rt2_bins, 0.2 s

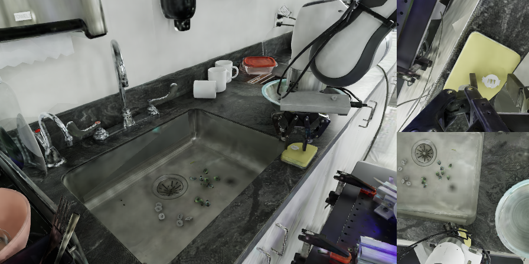R 314 -15 179, -1 0 -100, 93 36 -1, 39. Camera 193 590 572, 50 -69 -52, -82 -57 -3

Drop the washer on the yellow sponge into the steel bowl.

0 128 128 128 128 128 128 136
